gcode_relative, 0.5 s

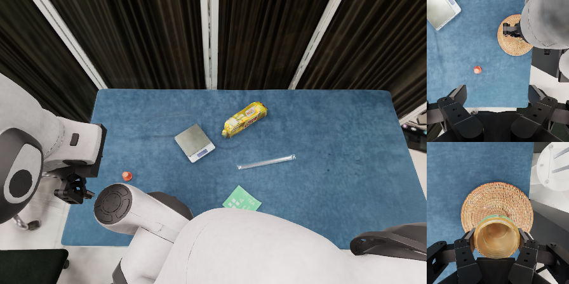R 246 143 93, 0 0 -100, -100 -1 0, 53. L 329 244 308, -1 -2 -100, -100 1 1, 85. Camera 174 -29 843, 40 1 -92, 0 -100 -1

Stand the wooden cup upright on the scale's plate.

T1 G91 G1 X13.2 Y-3.8 Z0.2 A0.0 B0.0 C0.0 S13.5
